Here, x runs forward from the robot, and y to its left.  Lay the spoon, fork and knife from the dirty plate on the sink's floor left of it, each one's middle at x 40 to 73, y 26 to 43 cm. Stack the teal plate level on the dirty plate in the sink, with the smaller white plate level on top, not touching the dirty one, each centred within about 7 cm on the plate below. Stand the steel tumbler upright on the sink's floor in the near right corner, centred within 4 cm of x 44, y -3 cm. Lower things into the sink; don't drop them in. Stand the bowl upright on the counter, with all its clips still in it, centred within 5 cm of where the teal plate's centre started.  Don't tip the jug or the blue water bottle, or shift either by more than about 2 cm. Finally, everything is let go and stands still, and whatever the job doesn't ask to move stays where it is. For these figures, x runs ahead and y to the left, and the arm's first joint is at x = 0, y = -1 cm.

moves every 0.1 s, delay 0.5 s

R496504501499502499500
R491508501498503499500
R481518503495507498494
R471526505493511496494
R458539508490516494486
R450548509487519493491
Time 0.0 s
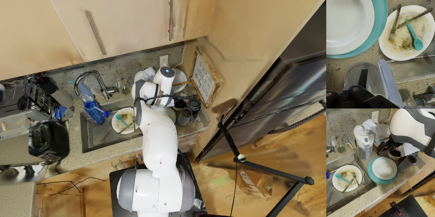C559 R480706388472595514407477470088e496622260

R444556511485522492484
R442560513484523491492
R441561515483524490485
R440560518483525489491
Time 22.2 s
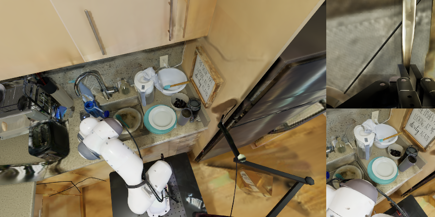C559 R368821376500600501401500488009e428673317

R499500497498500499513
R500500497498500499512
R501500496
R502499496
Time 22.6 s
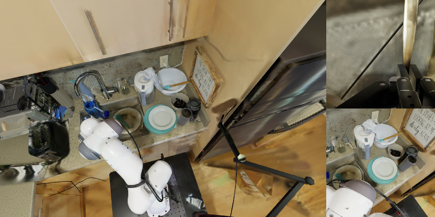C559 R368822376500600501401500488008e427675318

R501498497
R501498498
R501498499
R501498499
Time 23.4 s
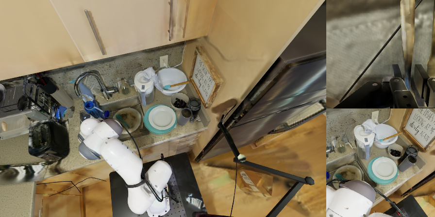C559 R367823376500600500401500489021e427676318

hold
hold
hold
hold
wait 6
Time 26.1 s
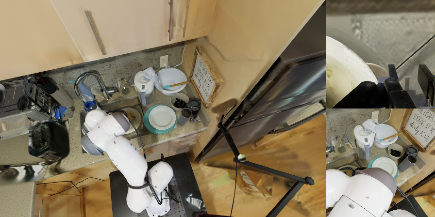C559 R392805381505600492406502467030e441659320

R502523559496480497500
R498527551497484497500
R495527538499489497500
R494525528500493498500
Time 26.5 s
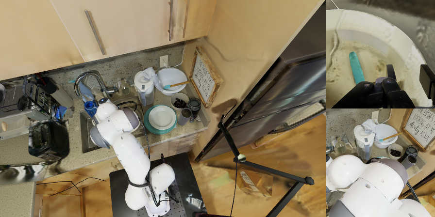C559 R410803394512598484419500441034e448662328

R494519520501496498500
R495514515502498498500
R496510513502498499500
R497508512502499499500
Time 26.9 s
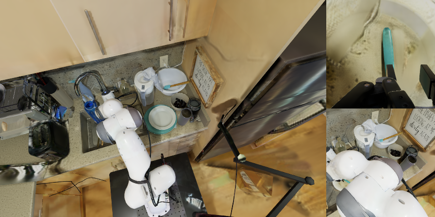C559 R411807405516597481429498429034e449670333

R498508511502499498500
R499508510502499498500
R498508509
R498507506
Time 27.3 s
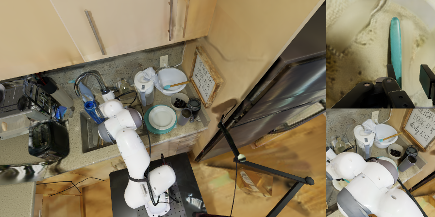C559 R410809407516597481430498428034e448674335

R498504504
R499501502
hold
R500497499
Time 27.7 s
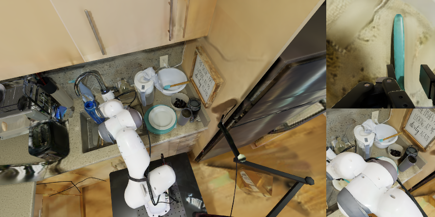C559 R410810409518597482432499427034e448676336

R501498498
R501498498
R501498498
R501498498
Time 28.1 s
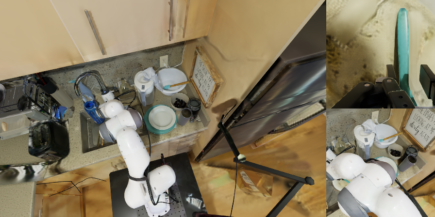C559 R410812410518597483431500427034e448678336

R501498498
R501498498
R501498498
R501503497
R502507496
R502514495
R503521494500499500500
R502525496
R501527498
R500524500
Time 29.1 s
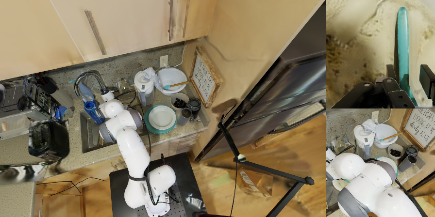C559 R410812409518597482431500428034e448679337

R500519502502499502500
R499513504503499502500
R498509505503499502500
R499507504
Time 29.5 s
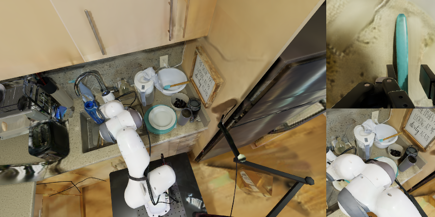C559 R411817407519596481431499428034e447680337

R499506504
R499506503502499501466
R499506503502499501466
R500506503501499501470
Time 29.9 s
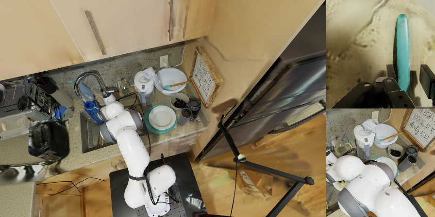C559 R411819407519597482431499427034e447682337

R500505502501499500480
R500504502500500500487
R500504502500500500487
R500504502500500500487
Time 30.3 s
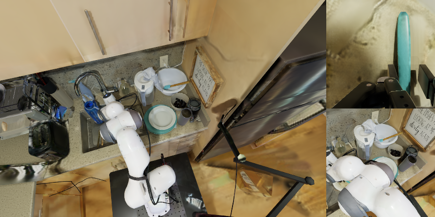C559 R411820407518597483431500427017e447682337

R500504502
R500504502
R500504502
R500504502
R500503502
R500503502
R500503502
R500503502
R500503502
R500503502
R500503502
R500503502
R500503502
R500503502
R500503501
R500503502
R500503501
R500499501
R500494501
R499482501
R498471500
R499457495502503500490
R500445489502506500490
R505442475504513501490
R508444462506519501490
R513454446508527501490
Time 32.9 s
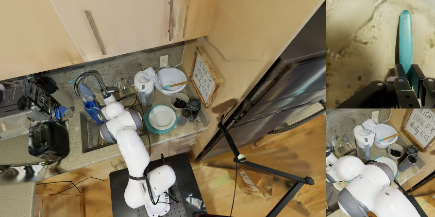C559 R411820408518597483431500427013e447680337

R517463434510533502490
R512471429510534502490
R507474428510534502490
R491476434508530502490
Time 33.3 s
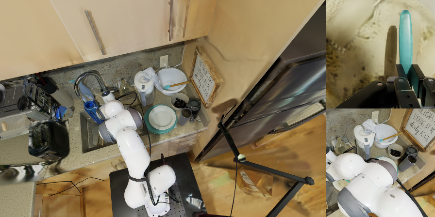C559 R410810408515598487426502433013e448672334

R478477441507527502490
R460479451505521502490
R447482459504517501490
R443489468503513501490
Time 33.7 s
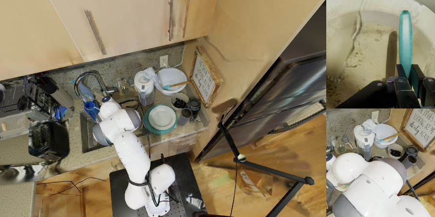C559 R411806394510599495409507458013e447659325

R443497476502511501490
R451509485501509500490
R458520492501508500490
R471530498500506499490
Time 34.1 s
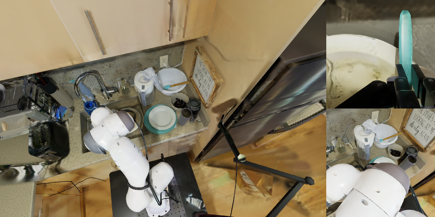C559 R397804378507600501403507479013e441654316

R479535502499505499490
R486534505499504499490
R490530506500504500490
R492523505500504500490
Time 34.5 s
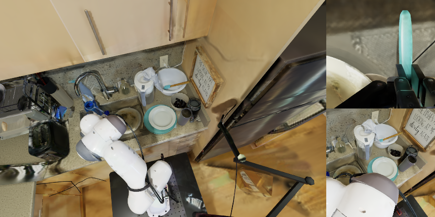C559 R383805372506600503401506484013e435657312

R494516503499504500490
R495510501499504500490
R496506500499504500490
R496503499499504501490
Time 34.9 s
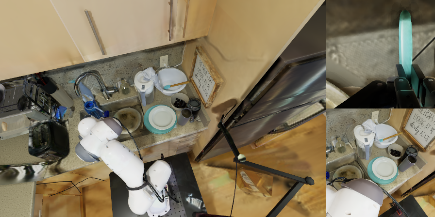C559 R379817373507600503401507485013e429665314

R496500499499504501490
R496498499499504501514
R496497499499504501511
R496497499499504501511
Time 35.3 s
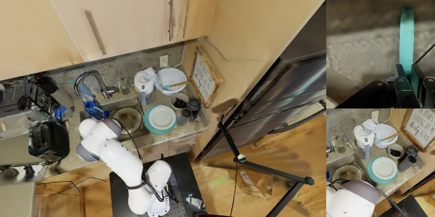C559 R379822374508600503401508485013e427670315

R497497498499504501500
R497495498
R498495498
R499496498
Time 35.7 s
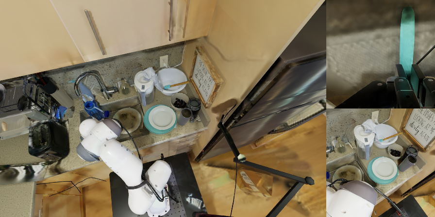C559 R379823374507600503401508486023e427671315

R500496497
R501497497
R501497497
R502497498
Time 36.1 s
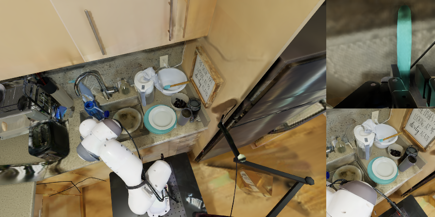C559 R378823374506600502401506489024e427672315

R502497498
R502497499
R502497499
R502498500
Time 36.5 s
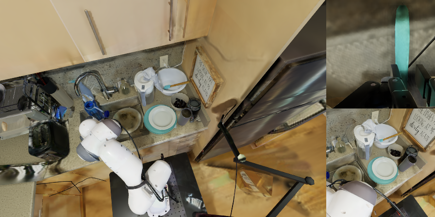C559 R377823374506600502401506489024e427672315

R502499500
R502500500
R502500500
R502500500
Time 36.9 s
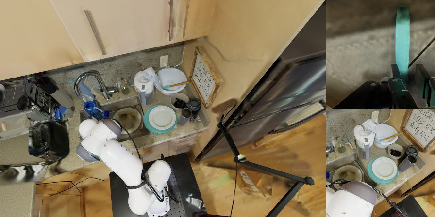C559 R377822374506600502401507489024e427671315

R502500500
R502500500
hold
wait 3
R499494500
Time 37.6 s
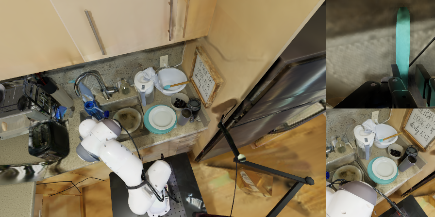C559 R378822374507600502401507489024e427671315

R499489500
R499476500
R500465499500499499500
R507452503500499496500
R514443506500498494500
R528439514501498490500
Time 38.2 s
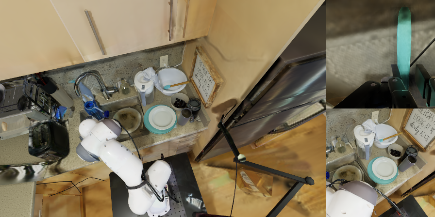C559 R378821374506600502401507489024e428670314

R539439520502497487500
R553444528503496483500
R562449534504496480500
R568454534505496477500
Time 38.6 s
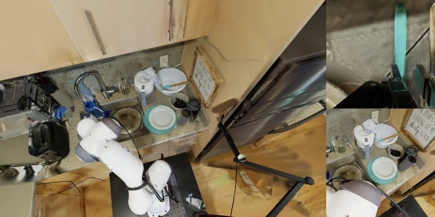C559 R378810375508600502401508490024e430663312

R570457533505496475500
R571462524506495473500
R572464517506495472500
R574469505507495470500
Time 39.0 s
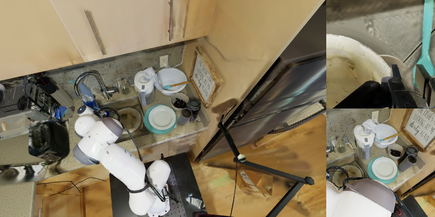C559 R394790384525597504404525488024e434653307

R577471496508495468500
R576478490508494468500
R573483488508494469500
R565492492507494473500
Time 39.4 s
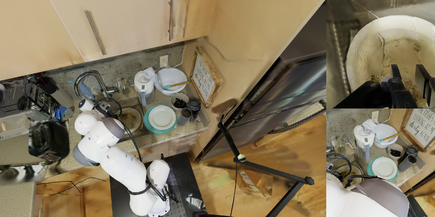C559 R414779391547588508413547486024e436649305

R558499497506495476500
R544506504505495481500
R533512510505495485500
R520513513505496489500
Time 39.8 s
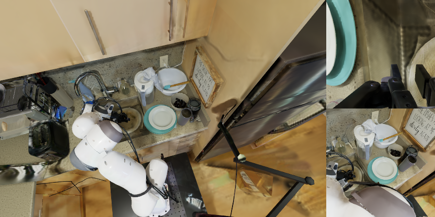C559 R439772389572568514433573486024e435648300

R511512515504496491500
R503508515504495494500
R497505516504495496500
R494502516504495498500
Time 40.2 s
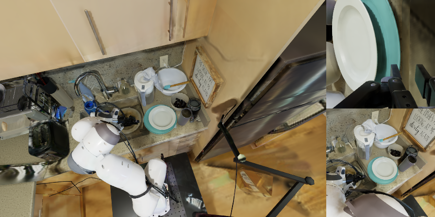C559 R457773385584551517450586487024e432650299

R493502516503496498500
R493502516503496499500
R493502516503496499500
R494503514503496499500
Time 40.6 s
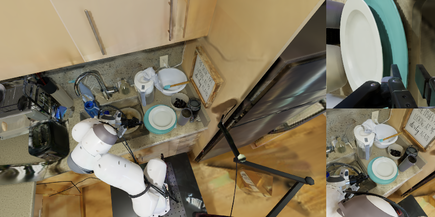C559 R460775385587547518455588488024e430652299

R496503510502497499500
R498503506
R499502503
hold
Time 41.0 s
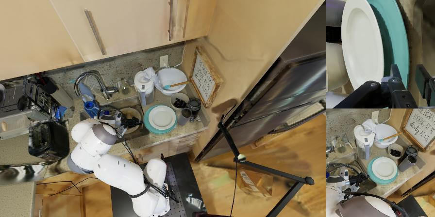C559 R459775387586546520455589488024e429653299

hold
hold
hold
hold
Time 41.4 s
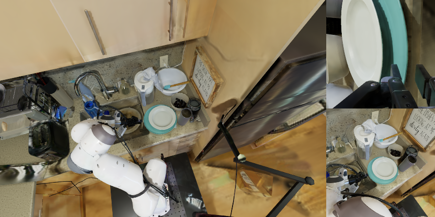C559 R459776389586545523457589489024e428654300

R500499498
R500499498
R500499498
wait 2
R503501499
R505503499
R510507501
R515511501
R519513503
R521515504
R521515505
R520514505
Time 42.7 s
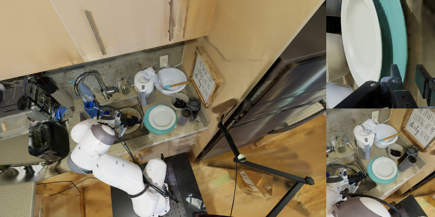C559 R459776389586545523457589489024e428655300

R516512504
R513510503
R508508502
R506506501
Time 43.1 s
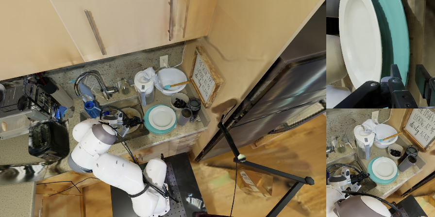C559 R464779390586545523456589488024e428656301

R504505501
R504505501
R504505501
R504505501
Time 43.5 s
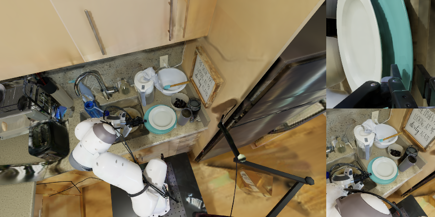C559 R467780391586545523456589488024e428657302

R504504501500501500476
R503504501500501500476
R501502501500501500480
R499501500500500500490
R500500500500500500492
R500500500500500500492
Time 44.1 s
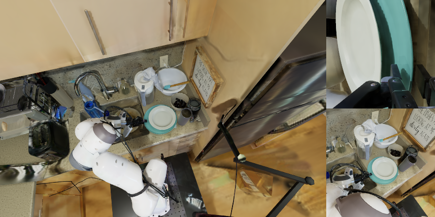C559 R468781391586545523456589489021e428657303

R500500500500500500492
hold
hold
hold
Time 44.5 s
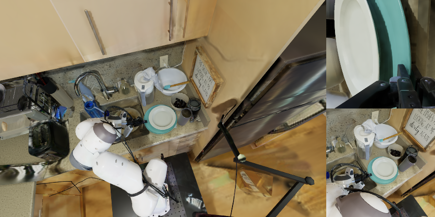C559 R468782391586545523456589489008e428658303

hold
R500498500500500498492
R500497500500500497492
R500492500501501493492
R500488500502501489492
R499481500503501487493
R498476500504500486493
R495468498503500488493
R492460496503500491493
R489456492502499494493
R487454488501500497492
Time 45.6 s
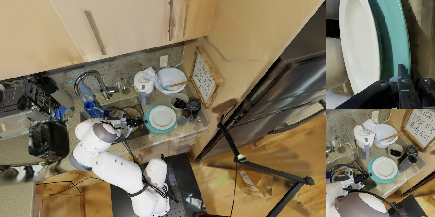C559 R468780391589540523462592490007e426659303

R489456486501500499492
R493461484
R499468485
R503474488
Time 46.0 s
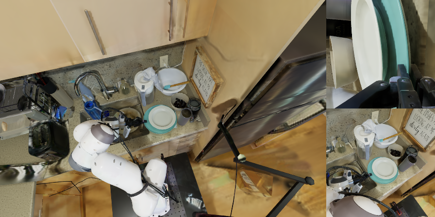C559 R466776390591534524467594491008e426659301

R505477490499500497491
R505479492499500497491
R504479493499500497491
R503480493499500497491
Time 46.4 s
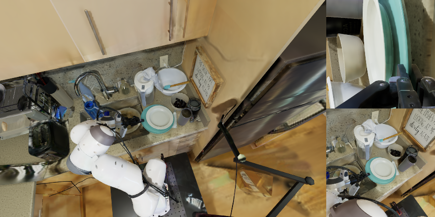C559 R463771388590536524465593492009e427656299

R502482494499500497491
R501486495
R500492498
R500497500
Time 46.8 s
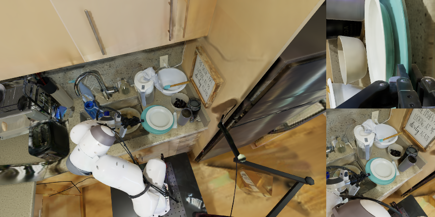C559 R463770387590536524465593492009e428653298

hold
R501502502
R500502502
R500502502
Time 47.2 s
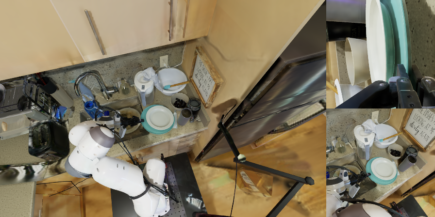C559 R464765385591534523467594491009e429651296

R500502502
R500502502
R500502502
R500502502
R500502502
R498501499500498500491
R497501495500497501491
R493500486500494502491
R488500476499492503491
R479498465499488505491
R472496457499485507491
R464495452499482507491
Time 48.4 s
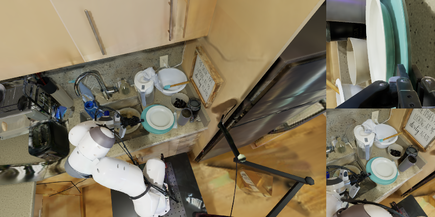C559 R464765386591533525468594490009e429650294

R459496449499481508491
R455497449499480507491
R452498452499480506491
R451498455499480505491
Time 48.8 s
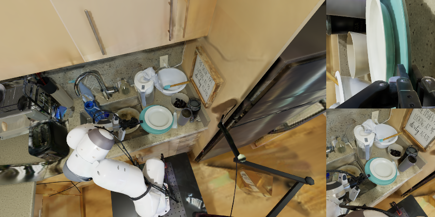C559 R460765381588533533470594486009e430648290

R451497458499480505491
R455498462500480504491
R459498465500480504491
R466501471500479503491
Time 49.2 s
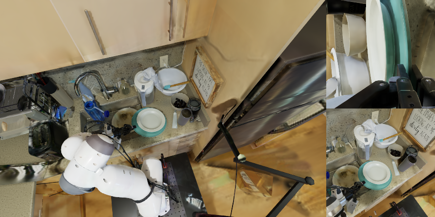C559 R446763368579536551471593479009e435641281

R471503475499477503491
R478507480498476503491
R483511483497475504491
R490514488496476504491
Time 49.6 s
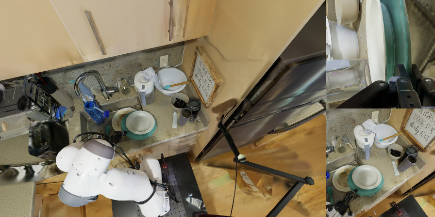C559 R429764358563537568477593472009e438637274

R495515491495477505491
R502517496493479505491
R507518500491481505491
R514519507488483505491
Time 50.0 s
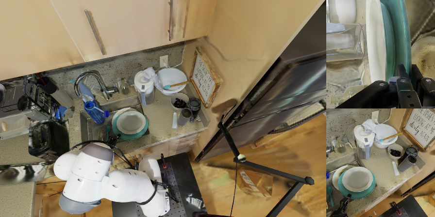C559 R420766355543536583486593467009e440636271

R519520511486485505491
R521520514486487505491
R521519515486489504491
R517518516487492504491
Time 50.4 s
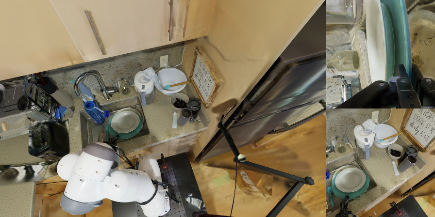C559 R418771357520540590495592460009e442635273

R512517518488493504491
R505516522490496504491
R499515527492498503491
R493515532494500503491
